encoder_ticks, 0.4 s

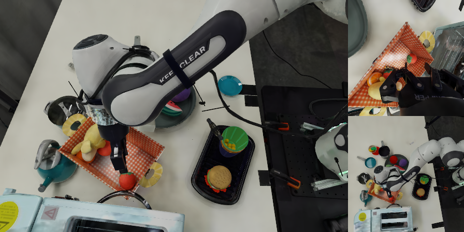R joints -29 44 38 -91 -1 125 -12, 679 103 113, -7 42 -91, -22 88 42, 61. Camera 527 268 731, 3 -46 -89, -100 -6 0
1720,2549,2475,1016,2042,3466,1912,61

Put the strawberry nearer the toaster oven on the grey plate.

1719,2562,2477,1037,2027,3454,1908,61
